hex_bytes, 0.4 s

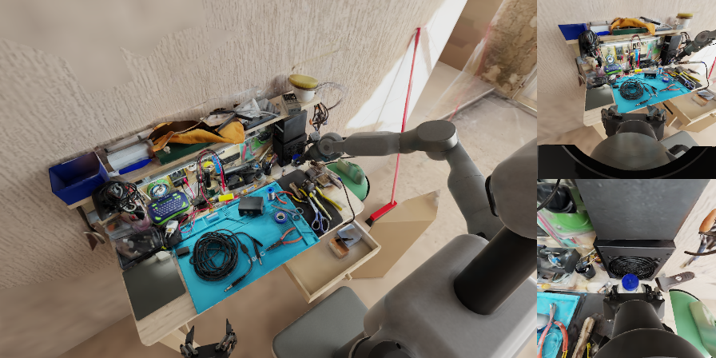R 136 975 904, -35 82 45, 79 0 62, 66. L -159 805 155, -15 60 78, 98 0 19, 89. Camera 1005, 0 77 63, 100 0 0

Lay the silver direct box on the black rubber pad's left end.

8127F158F80080080040A800800800800800800000
